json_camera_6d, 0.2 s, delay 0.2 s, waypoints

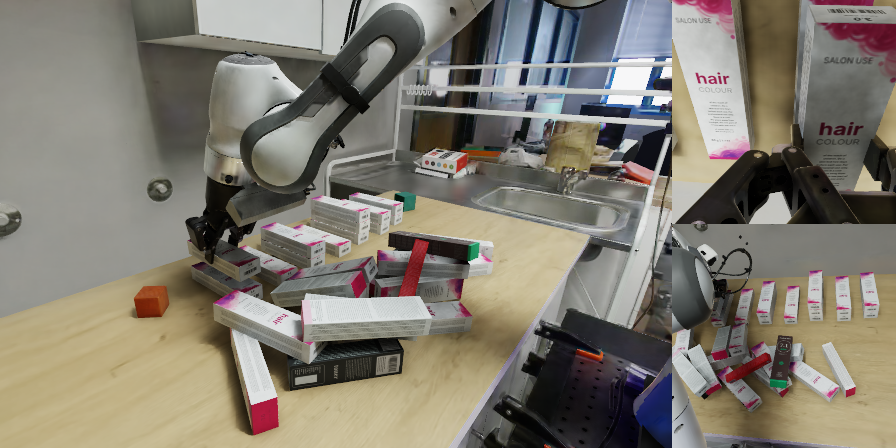R -213 53 667, -28 80 53, -63 27 -73, 45. Camera 365, 2 -94 -35
{"arm": {"position": [-0.213, 0.053, 0.667], "rotation": [0.726, 0.538, -0.429, -0.629, 0.268, -0.730], "gripper": 0.045}}

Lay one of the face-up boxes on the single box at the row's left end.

{"arm": {"position": [-0.217, 0.060, 0.672], "rotation": [0.727, 0.538, -0.427, -0.625, 0.260, -0.736], "gripper": 0.006}}
